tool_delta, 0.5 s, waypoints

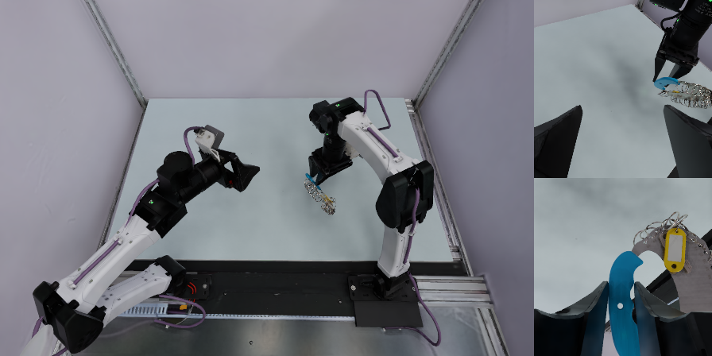R 137 775 459, 1 100 -8, 43 -8 -90, 27. L -76 638 430, 68 14 72, 73 -25 -64, 85. Camera 939, -2 86 51, 100 2 0

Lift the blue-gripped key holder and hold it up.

R530490480515450511473 L500500500
